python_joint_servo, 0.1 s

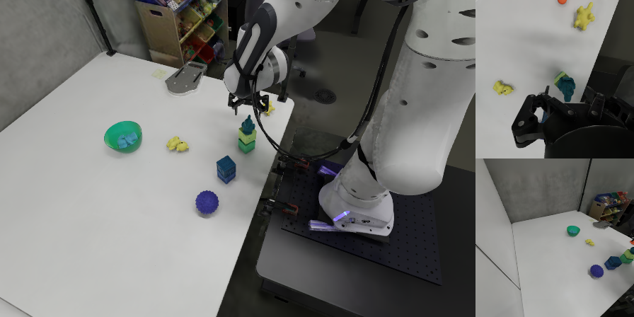R joints -1 14 -26 -146 15 159 -139, 395 -227 175, 0 -2 -100, -99 -16 0, 87. Camera 216 395 838, 18 -52 -83, -94 -34 1
arm.servo_j([-0.010, 0.246, -0.461, -2.549, 0.255, 2.767, -2.421])
arm.gripper.move(0.087)

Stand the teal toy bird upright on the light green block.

arm.servo_j([0.043, 0.073, -0.543, -2.573, 0.075, 2.624, -2.272])
arm.gripper.move(0.088)
